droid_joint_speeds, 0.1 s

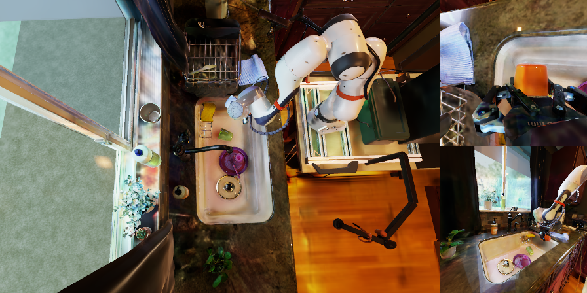R joints -20 17 22 -137 -36 131 25, 421 -39 7, -25 -34 -91, -12 94 -32, 68. Camera 569 446 1233, 0 -22 -98, -100 0 0

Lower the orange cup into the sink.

[0.24, 0.61, -0.40, 0.14, -0.64, 0.53, 0.60, 0.69]
